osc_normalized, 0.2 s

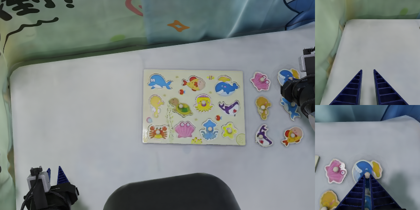R 414 -454 35, 62 0 -79, 0 -100 0, 11. L 249 235 110, 81 3 -59, 4 -100 0, 26. Camera 123 -13 1134, 24 -4 -97, -15 -99 0

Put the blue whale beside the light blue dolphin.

[0.000, -0.004, -0.066, -0.001, -0.001, -0.001, 1.00, 0.000, 0.000, 0.000, 0.000, 0.000, 0.000, 0.49]
